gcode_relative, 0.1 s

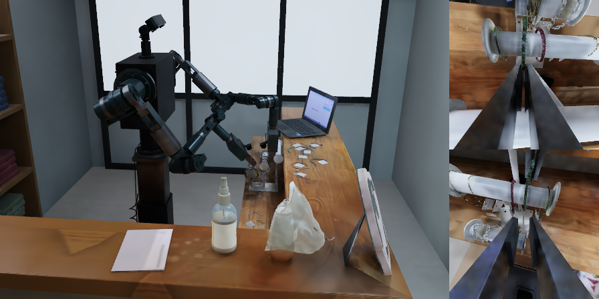R 448 94 -55, 68 16 -71, 22 -97 0, 12. L 533 100 -38, -1 9 -100, -4 99 9, 2. Camera 518 -1837 712, -10 93 -34, 99 10 0

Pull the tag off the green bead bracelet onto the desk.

T1 G91 G1 X4.0 Y1.2 Z-5.2 A0.0 B0.0 C0.0 S11.4
T2 G91 G1 X0.0 Y0.0 Z0.0 A0.1 B0.0 C0.1 S0.0
